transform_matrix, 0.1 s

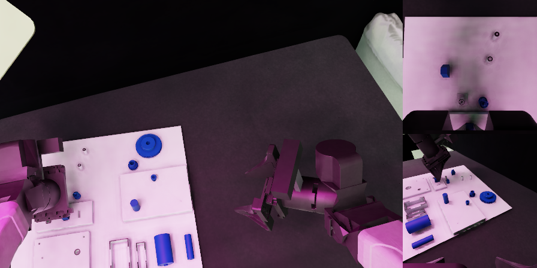R 334 -158 108, 55 72 -42, 79 -61 0, 73. L 437 203 34, 39 -7 -92, -16 -99 1, 10. Camera 158 -2 769, 44 -15 -89, -32 -95 1
right matrix: 0.251 0.793 0.554 0.334 0.331 -0.609 0.721 -0.158 0.910 0.002 -0.415 0.108; gripper: 0.073
left matrix: 0.908 -0.158 0.389 0.437 -0.143 -0.987 -0.067 0.203 0.395 0.006 -0.919 0.034; gripper: 0.010

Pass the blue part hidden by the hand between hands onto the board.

right matrix: 0.251 0.791 0.558 0.335 0.331 -0.612 0.718 -0.159 0.909 0.004 -0.416 0.108; gripper: 0.074
left gripper: 0.000
